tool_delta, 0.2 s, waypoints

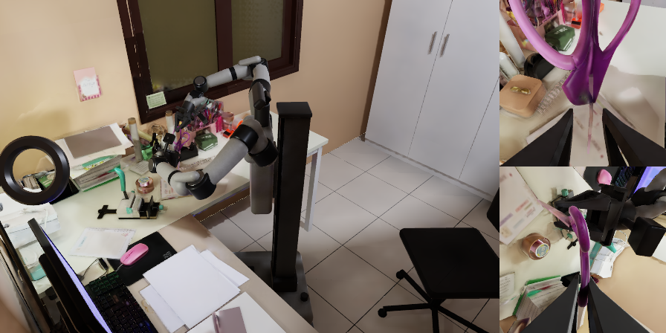R -329 812 1485, -40 63 -67, -12 -76 -64, 7. L -328 913 1414, 36 44 82, 91 2 -41, 29. Base. Camera 1111, 0 56 83, 100 0 0

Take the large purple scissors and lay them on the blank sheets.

R500500500501500500493 L500500510500500500492 B500500500
